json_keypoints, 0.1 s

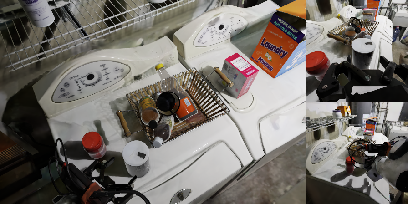R 414 189 124, 47 -77 -42, -86 -52 -1, 83. Camera 197 179 773, 53 -20 -83, -36 -93 0
{"arm": {"points": [357.2, 281.7, 174.2, 458.4, 215.8, 124.4, 370.0, 162.3, 122.9]}}

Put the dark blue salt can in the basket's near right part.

{"arm": {"points": [358.9, 286.8, 106.5, 464.1, 211.9, 86.3, 375.0, 158.8, 85.6]}}
